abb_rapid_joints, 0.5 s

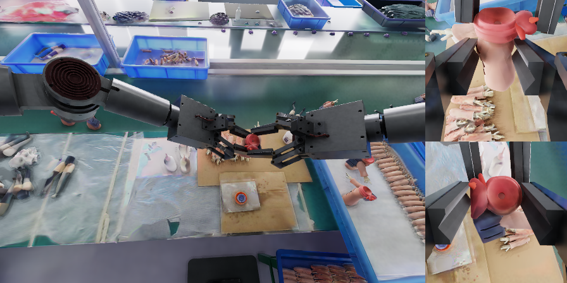R joints -40 75 66 -110 50 94 -14, 413 -11 222, 33 63 -71, 94 -24 22, 44. L joints -5 54 25 -84 23 -24 -95, 428 3 197, 6 -81 -58, -97 8 -21, 31. Camera 205 115 563, 53 -6 -85, -5 -100 4
T_ROB_R: MoveAbsJ [-40.5,74.6,65.8,-109.8,49.8,93.9,-14.4], vmax, fine, tool0;
T_ROB_R: g_MoveTo 44.2;
T_ROB_L: MoveAbsJ [-5.4,53.8,24.7,-84.5,23.2,-24.0,-94.7], vmax, fine, tool0;
T_ROB_L: g_MoveTo 31.2;

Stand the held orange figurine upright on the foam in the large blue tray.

T_ROB_R: MoveAbsJ [-40.4,74.6,65.7,-109.8,49.9,93.8,-14.4], vmax, fine, tool0;
T_ROB_R: g_MoveTo 0.0;
T_ROB_L: MoveAbsJ [-5.4,53.9,24.7,-84.1,22.8,-24.6,-94.7], vmax, fine, tool0;
T_ROB_L: g_MoveTo 58.4;
